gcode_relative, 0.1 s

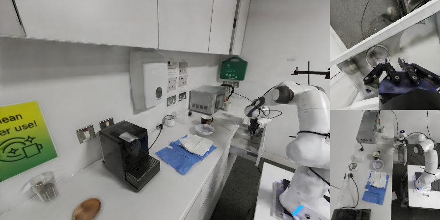R 289 -611 -85, -7 -5 -100, 42 90 -7, 37. Camera 228 786 590, 60 -72 -36, -77 -64 -1

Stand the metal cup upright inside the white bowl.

G91 G1 X-0.9 Y-1.6 Z-2.4 A0.0 B0.0 C0.0 S36.5
